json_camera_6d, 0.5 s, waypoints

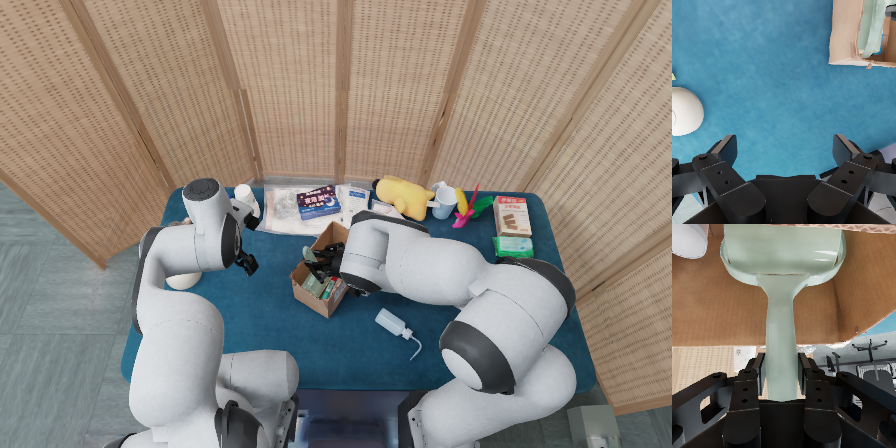R -65 100 1154, -72 -8 69, -52 72 -46, 27. L -262 106 1049, -1 53 85, 86 43 -26, 85. Camera 1226, 1 -53 -85
{"right": {"position": [-0.065, 0.100, 1.154], "rotation": [0.463, 0.687, 0.560, -0.517, 0.723, -0.459], "gripper": 0.027}, "left": {"position": [-0.262, 0.106, 1.049], "rotation": [0.504, -0.730, 0.461, 0.863, 0.430, -0.264], "gripper": 0.085}}

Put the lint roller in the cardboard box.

{"right": {"position": [-0.071, 0.097, 1.162], "rotation": [0.463, 0.679, 0.570, -0.513, 0.729, -0.453], "gripper": 0.000}, "left": {"position": [-0.262, 0.106, 1.049], "rotation": [0.505, -0.729, 0.461, 0.863, 0.431, -0.264], "gripper": 0.085}}
